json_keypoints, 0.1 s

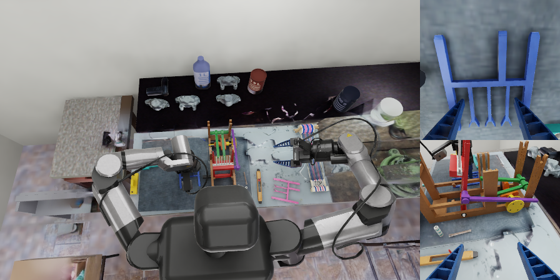R 348 -295 152, 15 85 -50, 99 -17 0, 67. L 336 106 18, 0 0 -100, -5 100 0, 60. Camera 21 -1 1133, 39 -1 -92, -6 -100 -2
{"right": {"points": [330.1, -396.9, 211.5, 305.4, -287.2, 151.4, 390.8, -302.1, 151.6]}, "left": {"points": [336.2, 105.8, 137.7, 333.9, 146.0, 17.8, 338.2, 66.2, 17.6]}}

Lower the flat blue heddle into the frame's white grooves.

{"right": {"points": [330.2, -397.0, 211.6, 305.6, -287.2, 151.5, 390.7, -302.1, 151.6]}, "left": {"points": [336.5, 106.1, 133.9, 333.7, 146.1, 14.0, 338.3, 66.8, 13.8]}}
